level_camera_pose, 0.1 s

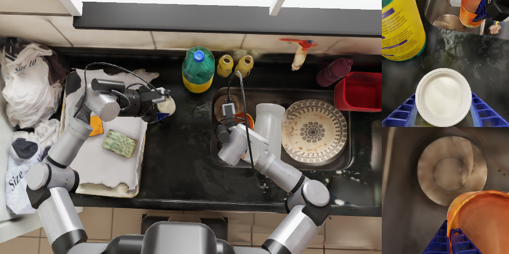R 150 1323 167, 1 92 38, 99 -7 15, 5. L -90 1190 223, 67 73 11, 17 -1 -99, 62. Camera 1442, 0 99 12, 100 0 0
R537831292501592538599493515005 L478798306567573511517499401062

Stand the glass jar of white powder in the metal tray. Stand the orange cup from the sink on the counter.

R535816290494592538595493532000 L468790305565574519528500404021
